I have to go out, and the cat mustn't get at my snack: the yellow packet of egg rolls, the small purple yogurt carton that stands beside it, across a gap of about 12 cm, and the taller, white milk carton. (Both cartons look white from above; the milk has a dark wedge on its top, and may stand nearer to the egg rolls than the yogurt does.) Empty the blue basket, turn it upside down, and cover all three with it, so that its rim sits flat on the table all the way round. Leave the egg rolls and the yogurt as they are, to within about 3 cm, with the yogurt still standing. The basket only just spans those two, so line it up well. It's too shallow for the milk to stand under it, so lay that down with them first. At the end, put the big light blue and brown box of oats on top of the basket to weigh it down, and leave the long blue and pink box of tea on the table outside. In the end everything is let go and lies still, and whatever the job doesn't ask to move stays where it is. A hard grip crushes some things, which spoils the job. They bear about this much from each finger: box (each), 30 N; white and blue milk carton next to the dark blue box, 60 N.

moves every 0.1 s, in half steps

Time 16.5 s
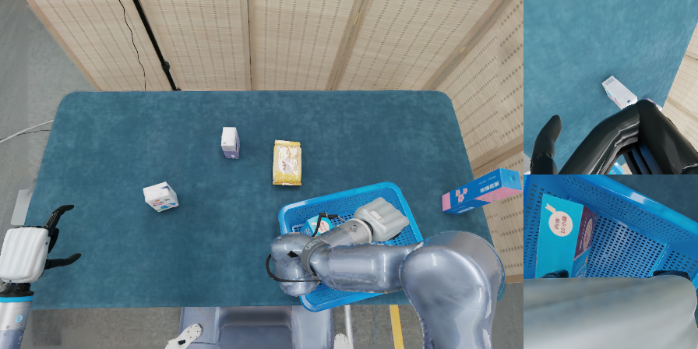C568 R559668281494600505579502561099e545575252 L390666277540576552500444583105e375601197

R453500476495516497500
R457502477497514498500
R457500477496516495500
R453502476495514497500
R464502482495512497500
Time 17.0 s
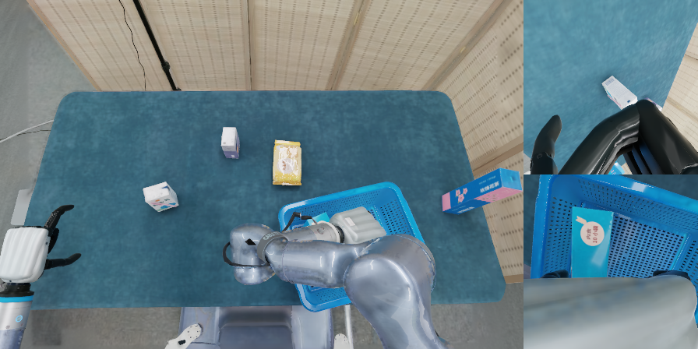C568 R547668275498600503588501548099e532581251 L390666277540576552500444583105e375601197

R472502485497510498500
R479500488498506499500
R484506488498504499500
R487510491498504499500e474504491
R487512491496504499500e473504490
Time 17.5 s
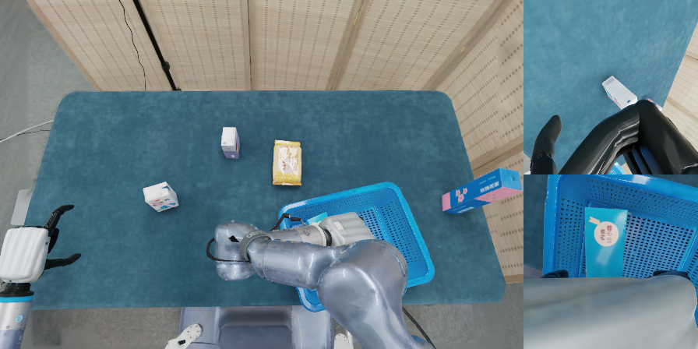C568 R542669273499600501590500543099e526584250 L390666277540576552500444583105e375601197

R489510495498504499500
R489510495498504499500
R490508493
R496504495
R498502496
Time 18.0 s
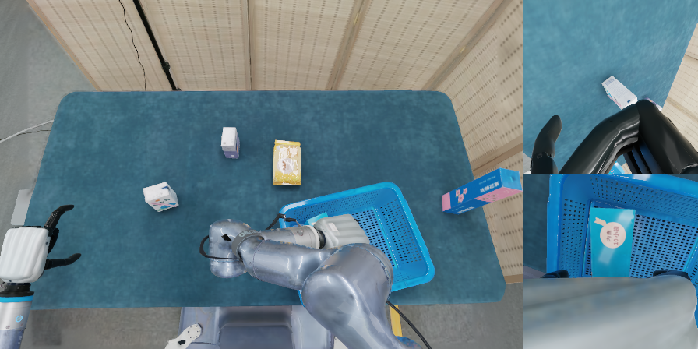C568 R540671272500600500591500541099e523586249 L390666277540576552500444583105e375601197

hold
hold
R500518497
R500534497
R501544498
R502544501
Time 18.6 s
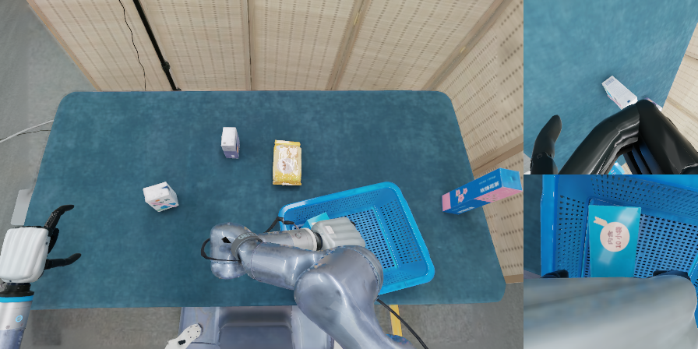C568 R540677272500600500591500541099e522590250 L390666277540576552500444583105e375601197

R502538501
R502534501
R503518500500500500460
R501508498500500500460
R502500501498500499460
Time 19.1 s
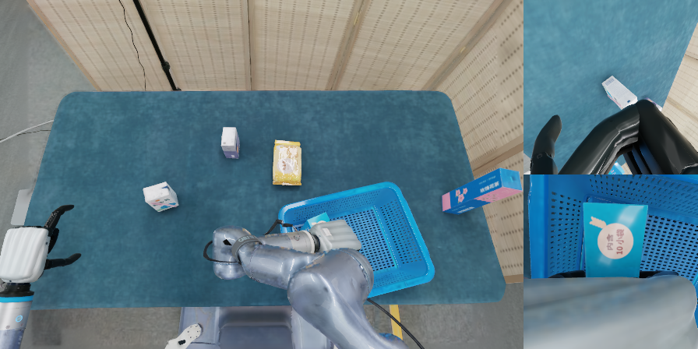C568 R540682272500600500591500542056e521595249 L390666277540576552500444583105e375601197

R502500501500500500460
R500502500500500500460
R503500500500500500460
R502500501500500500460
R502500501500500500460
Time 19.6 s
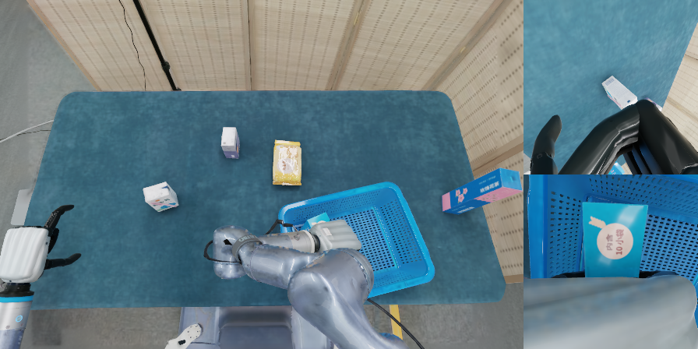C568 R540682272500600500591500542047e521594250 L390666277540576552500444583105e375601197

R500486500
R500472500
R500448500
R498432499
R499416502
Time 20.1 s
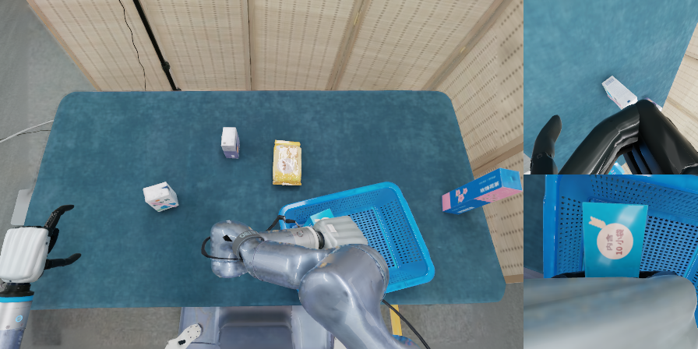C568 R540671272500600500591500541047e523587249 L390666277540576552500444583105e375601197

R497410500
R499412502
R498420499
R498454499
R498484499e494482491
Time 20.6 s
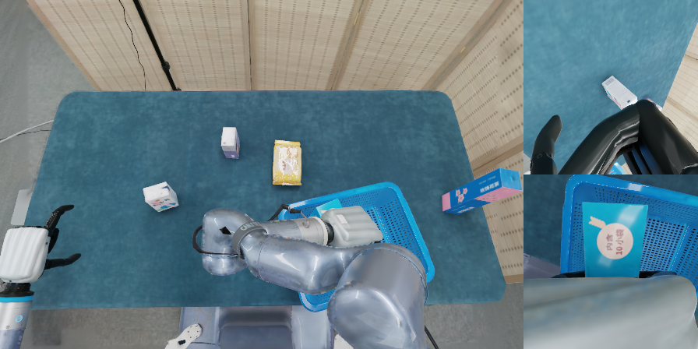C568 R540655272500600500591500541047e526575247 L390666277540576552500444583105e375601197

Re490492493
hold
hold
hold
R521490519501492498490 L502506521494494508500
R541482539501484498490 L504512542488488514500
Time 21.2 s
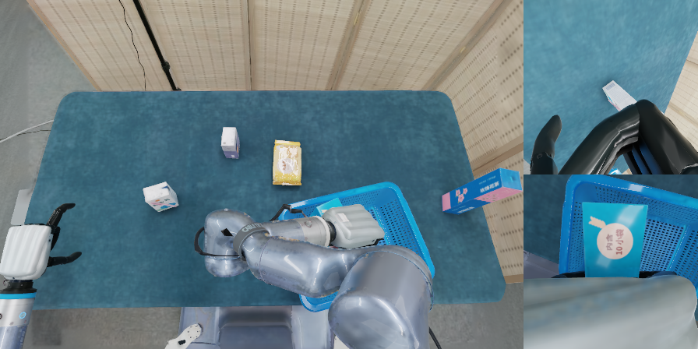C568 R542654274500600499589500545047e528572247 L390667279534579550500446584105e375601199

R555480551504482498490 L512512553486486512500
R556482549503480500490 L508512550485484514500
R554482548503480500490 L510512549485484514500
R555482551504482501490 L511510550486486512500
R555484551503482500490 L515512548486486512500
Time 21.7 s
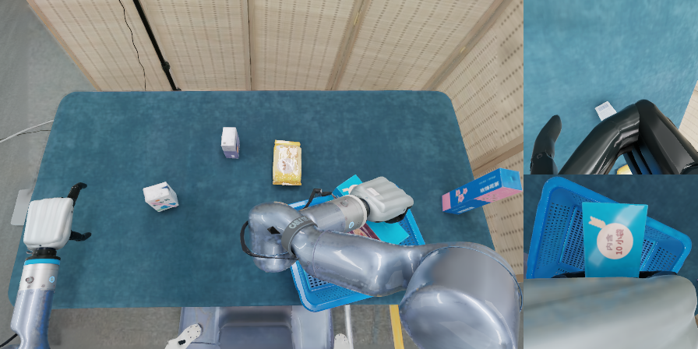C568 R555649286501600502580498560047e540565246 L391670292515589543495457590105e376599209

R555484551504482498490 L518512547486486512500
R555486551504480498490 L522512545486486512495
R556488552503480500490 L524510542488486514495
R556488552503482500490 L525510540489484512500
R555492554503482500490 L529508538486484512500
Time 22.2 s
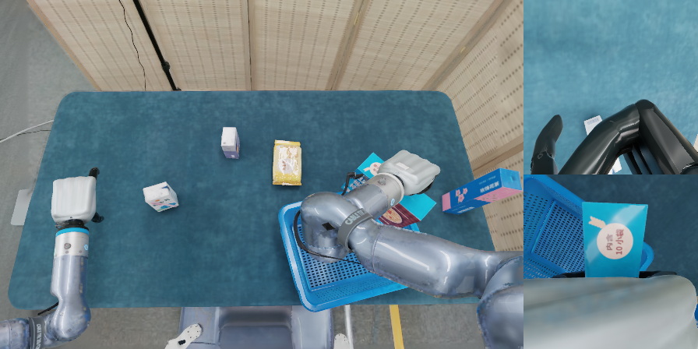C568 R569646299502600504568496573047e553561244 L395673302496595532489467594102e383602223

R552496554503480500490 L533506536486486512500
R553498553503480500490 L536504535486486512500
R553502553503482500490 L537504531486484512495
R555508554500482500490 L544502528486484512495
R555510554500482500490 L545504527488486514500
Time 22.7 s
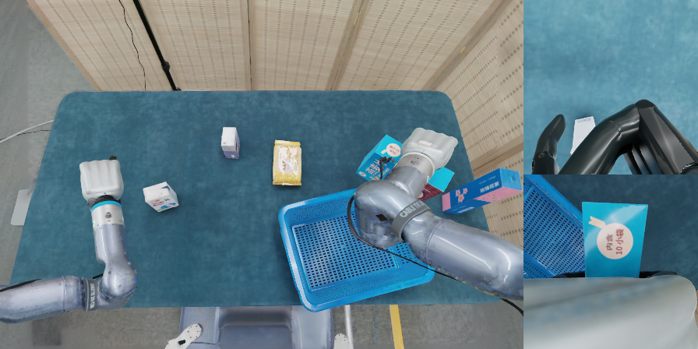C568 R581646313501600505554495584047e565562242 L404674310480596518480477595097e396606239

R553514553500482500490 L547502524486484512500
R553522550500480500490 L550502519485484514500
R551526549500480500490e548528498 L553500518486484512500
R553534543498480499490 L554502511486484512500
R548542539500480500490 L553500505485484514500
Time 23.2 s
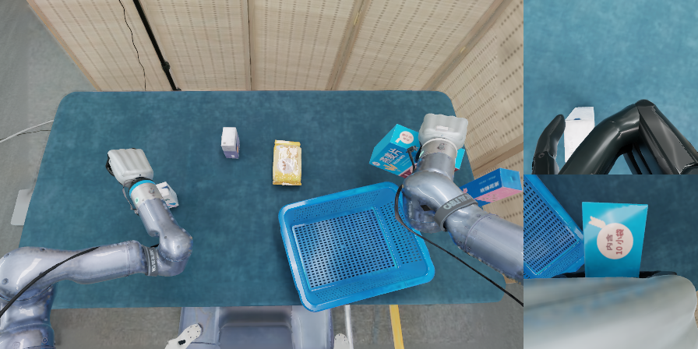C568 R593651324501600505540495591047e574566241 L413674314466594504470485594097e414610251

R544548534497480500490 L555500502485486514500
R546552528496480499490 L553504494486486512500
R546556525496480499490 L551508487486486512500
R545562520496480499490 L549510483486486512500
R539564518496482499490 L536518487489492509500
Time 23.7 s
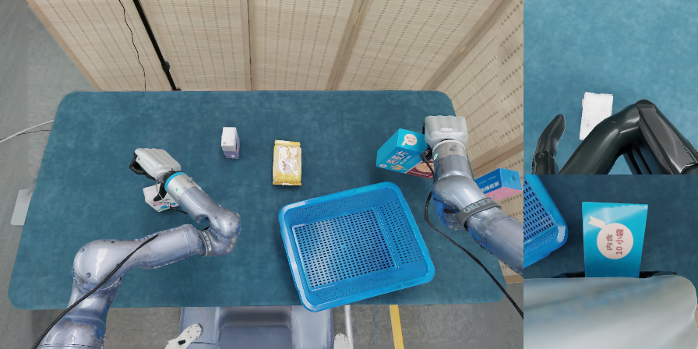C568 R604666332501600503522497598047e584579241 L426675312455588486458493591097e438614254

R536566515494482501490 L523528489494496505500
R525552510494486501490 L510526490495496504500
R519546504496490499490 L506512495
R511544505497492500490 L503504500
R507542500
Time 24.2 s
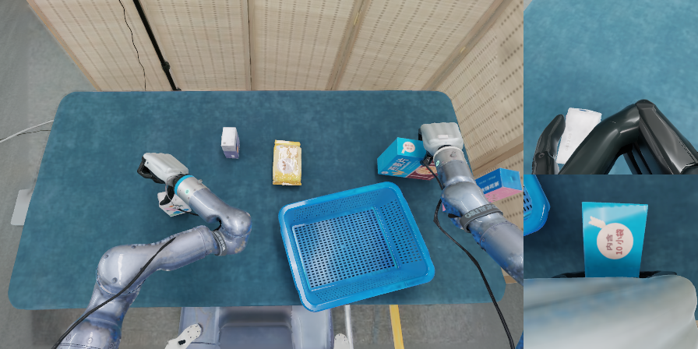C568 R610678334501600499512501599047e588592241 L428679311453586482456494590097e445617253

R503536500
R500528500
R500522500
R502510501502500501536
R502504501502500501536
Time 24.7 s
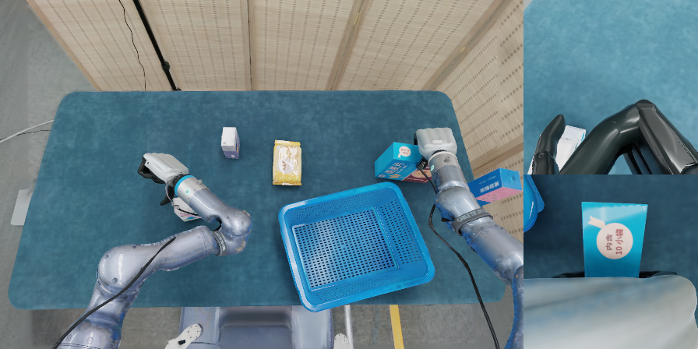C568 R610683335500600500511500599058e589597241 L428679311453586482456495590097e445617253

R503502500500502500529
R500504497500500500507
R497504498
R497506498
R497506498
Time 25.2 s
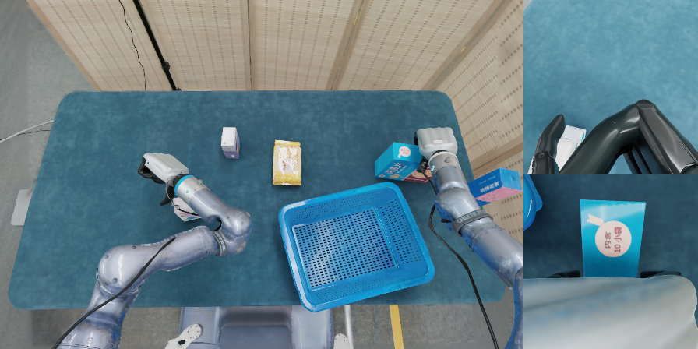C568 R610683335501600500511499599072e589598241 L428679310453586482456495590097e445617253

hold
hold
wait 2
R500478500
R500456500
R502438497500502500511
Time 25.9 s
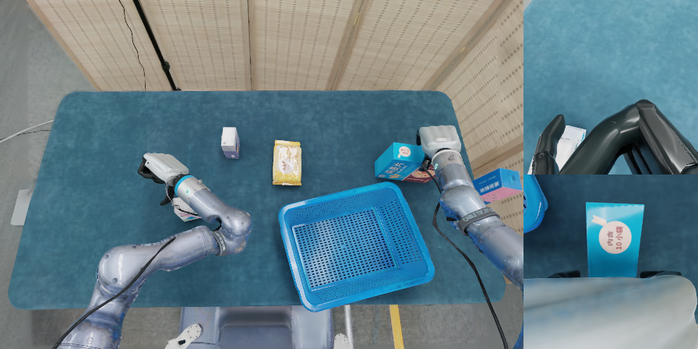C568 R610678334500600500511500599074e589593240 L428679310453586482456495590097e445617253

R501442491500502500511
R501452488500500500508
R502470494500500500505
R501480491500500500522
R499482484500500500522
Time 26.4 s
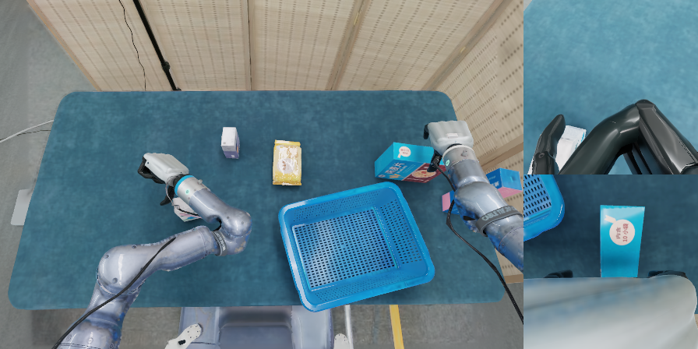C568 R610670331500600499512501599093e590584238 L428679310453586482456495590097e445617253

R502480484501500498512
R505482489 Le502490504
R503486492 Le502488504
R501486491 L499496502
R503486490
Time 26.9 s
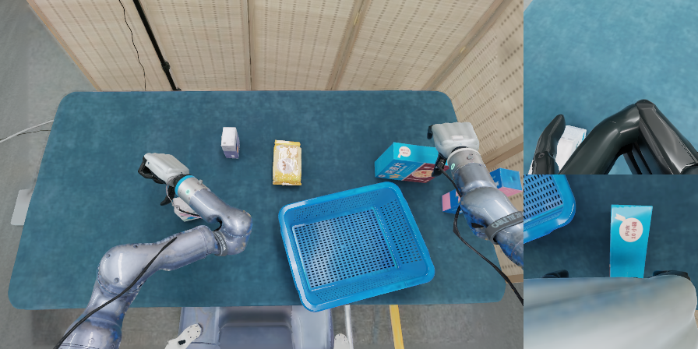C568 R610667328501600499512501599098e591580236 L428679310453586482457495590097e445616253

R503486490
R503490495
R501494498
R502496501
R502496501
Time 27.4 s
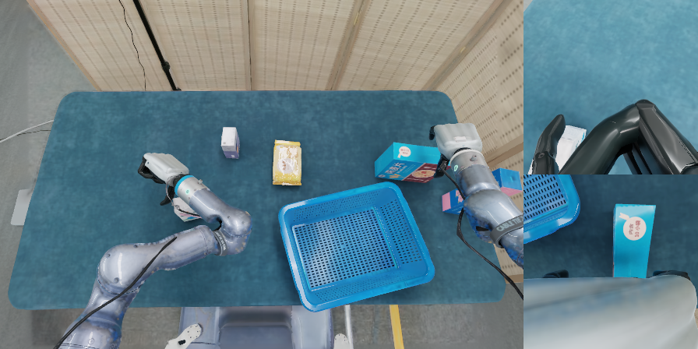C568 R610666327501600499512501599098e592578235 L428679310453586482456495590097e445616253

hold
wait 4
L524502490501508496500
L548504480500514493500
L560504471497518493500
L562500471499518492500
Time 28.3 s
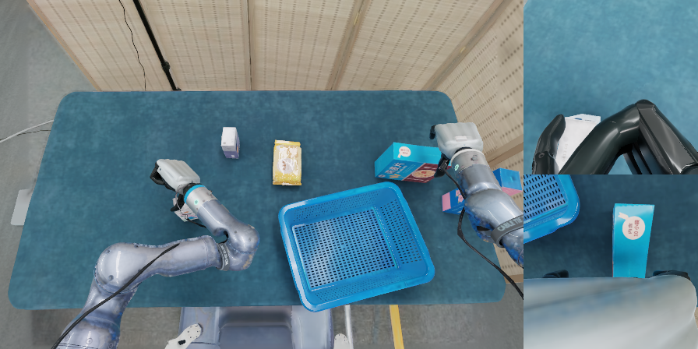C568 R610665327501600500512500599098e592578234 L438680306456589486466497594097e445615253

L543500481499512494500
L539506483499512494500
L551512477499516492500
L538530481497512493500
L510542490
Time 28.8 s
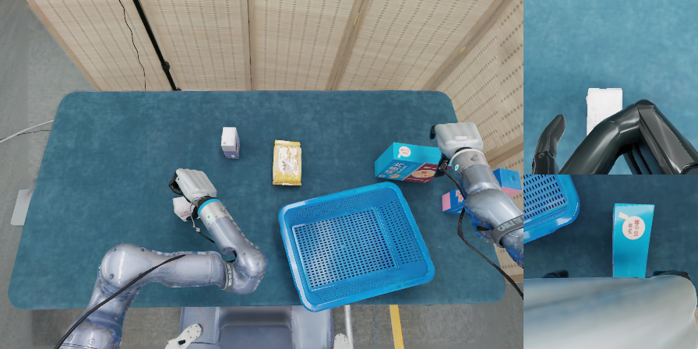C568 R610665327501600500512500599098e592578234 L448684302460591490476500597097e446616253

L495546494
L493540495
L496522499500502500460
L498508499500502500460
L500502500500500500460
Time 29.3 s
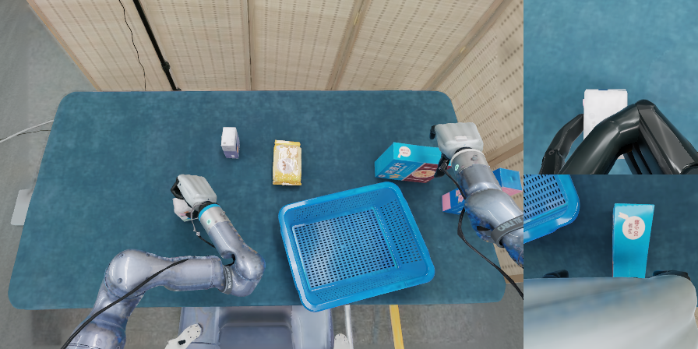C568 R610665327501600500512500599098e592578234 L447690301459591490476500597053e446620251

L500500500500500500460
L500500500500500500461
L500502500500500500465
L500500500500500500465
L500500500500500500465
L500492500
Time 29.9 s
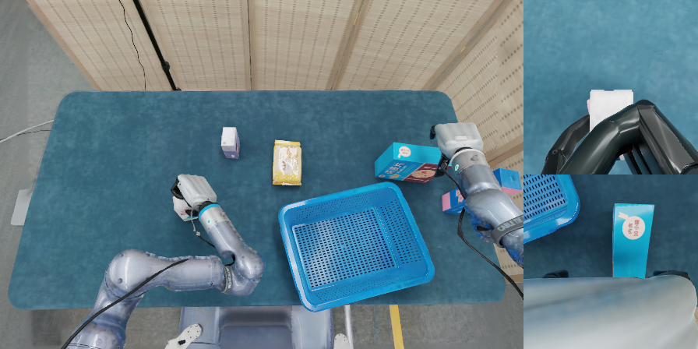C568 R610665327501600500512500599098e592578234 L447690301460591490477500597038e446620252

L500482500
L497464500e499470512
L496452502e498462513
L497444505
L498442503
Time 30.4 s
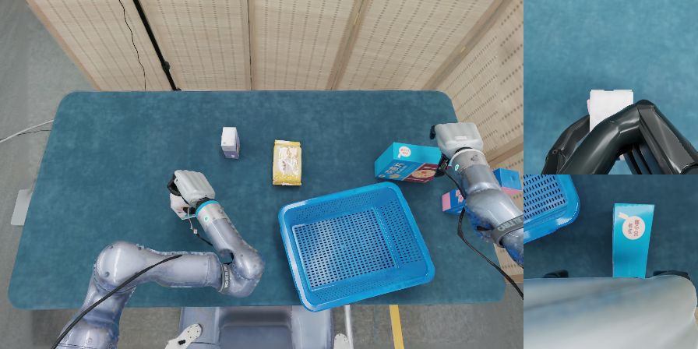C568 R610665327501600500512500599098e592578234 L447681301460591490477501597038e445614254

L498462503
L497484500
L498496499
L497496500
L499496502
L499496502
L499496502
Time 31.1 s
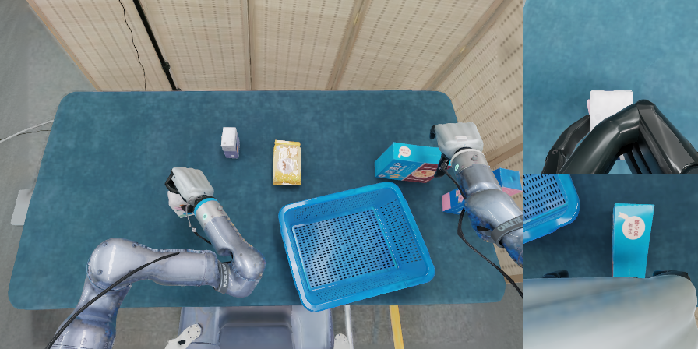C568 R610665327501600500512500599099e592578234 L447678301460591490476500597038e444611255

hold
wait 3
R498502489500506510500 L509502504504498491490
R497502476499512519500 L520504507509498480490
R499504463498518528500 L532504510514498470490
R498504457497520532500 L535506513516498467490
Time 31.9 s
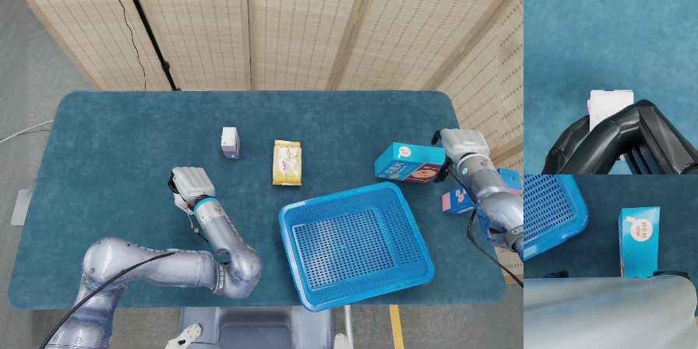C568 R610666322486599500521503598099e593575232 L452678303474597497474496597038e442611255

R499504453496522534500 L537508514517500466490
R497504456496522534500 L537510514515500464490
R498506454496522534500 L536508515515498464490
R499508453496522534500 L536508515515498464490
R501508454497522532500 L536512515515500464490
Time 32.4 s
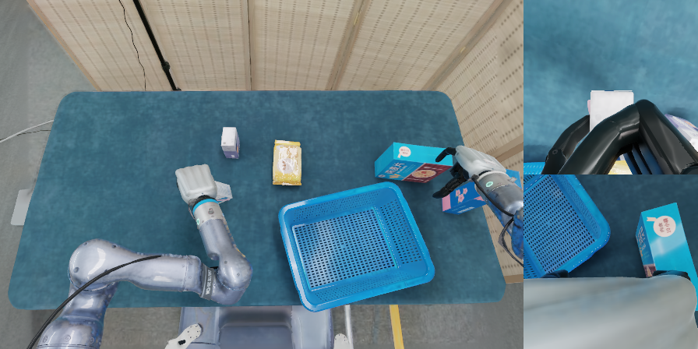C568 R609666311457590503537515592099e595570226 L461680307506599512471491595038e436615254

R501508454497522532500 L536516515515500464490
R500508456496520534500 L533518516515500464490
R500508456496520534500 L530518516515500464490
R501508457496522534500 L528522520514502463490
R503510458496522534500 L525524523514502463490
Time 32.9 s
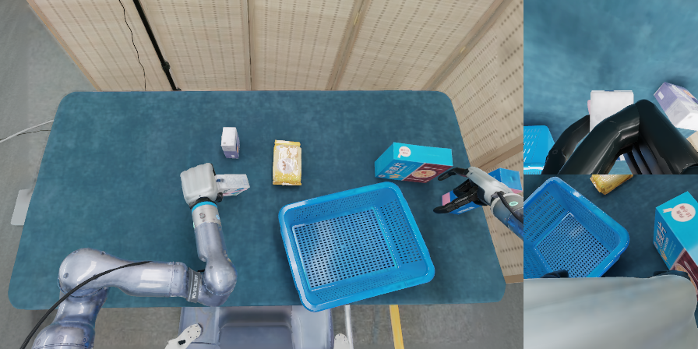C568 R608668301433573511547530583099e597568221 L468684312537589525466488593038e429621251

R505512459496522534500 L521528525514502463490
R505512459497522532500 L519532526511502464490
R505514459497522532500 L514534529511502464490
R505514462496522534500 L511536533509502463490
R505518462496520534500 L507536535508504464490
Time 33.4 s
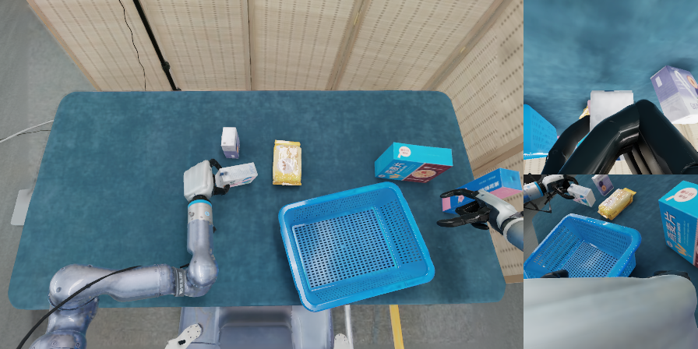C568 R609670292419553524551545573099e599569219 L471690320562571534462489592038e422628246

R502520462496518534500 L507534535507506463490
R504520463496520534500 L503530537505506462490
R505522465494520533500 L500528534502506462490
R503522465494520533500 L499532529500504468490
R503524465496520534500e523540482 L500536524501504474490
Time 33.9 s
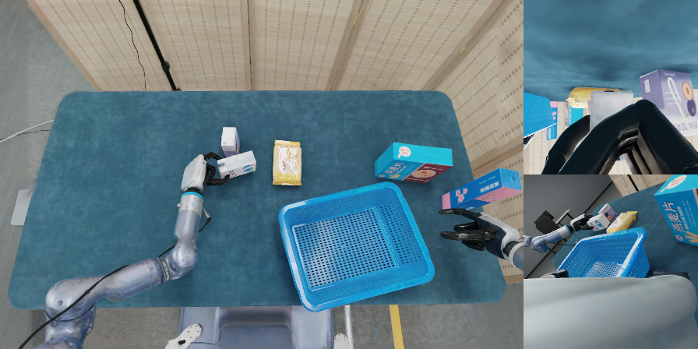C568 R611674284412526540547564561099e603577218 L471698330583543535462498593038e419634240

R503524468496522534500e525544479 L505538511499504484490e522514496
R503526468494520533500 L504540501e524510500
R499524470496518534500 L508532496
R499524470496520534500 L509526494
R498524472493522534500 L508514496
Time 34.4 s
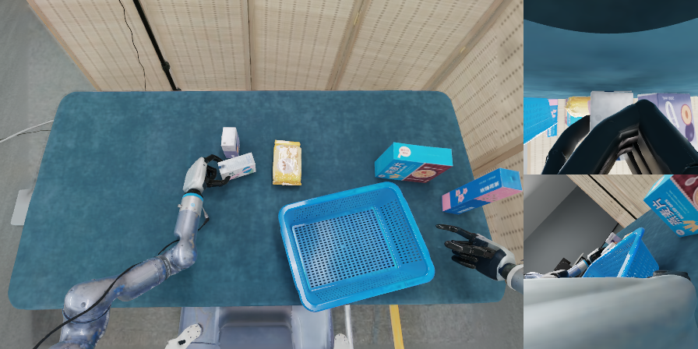C568 R612679278416504554537577552099e607587214 L470705332585540534463499593038e423637239

R499522474494520533500 L508506496
R496522475496520534500 L506506495
R496520475496520534500 L506506495
R493520475496520534500 L506506495
R493518478494520533500 L506504495e506492509
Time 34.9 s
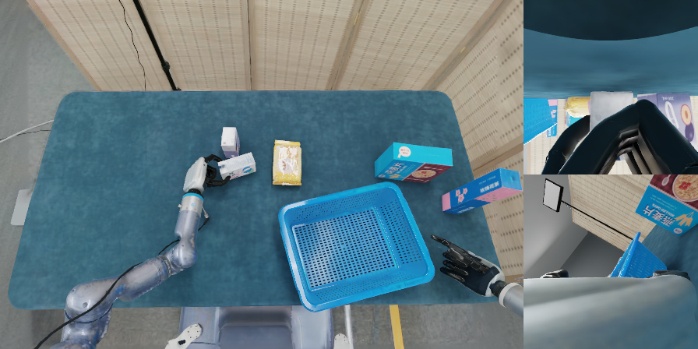C568 R611683273432481571520588542099e609600210 L471705332585539534463499593038e424637239

R491518479493520534500 L506504495e506490509
R492518480496520534500 L505504496
R491518479496520534500 L502504497
R489516480494522533500 L502504497
R488514482495520531500 L502502497
